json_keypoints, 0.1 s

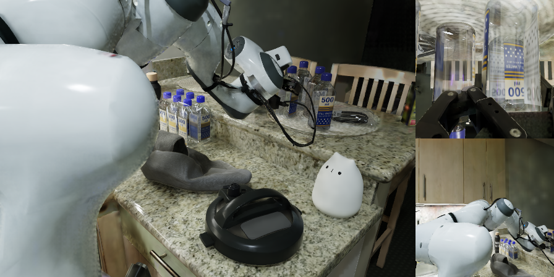R 918 78 218, 85 -18 -50, 21 98 0, 63. Camera -95 -265 501, 76 51 -41, 56 -83 0
{"arm": {"points": [817.0, 99.2, 278.6, 909.7, 37.2, 218.0, 927.0, 118.3, 218.3]}}

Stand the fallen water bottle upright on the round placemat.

{"arm": {"points": [817.4, 99.1, 276.7, 914.6, 57.5, 216.1, 923.1, 98.8, 216.1]}}
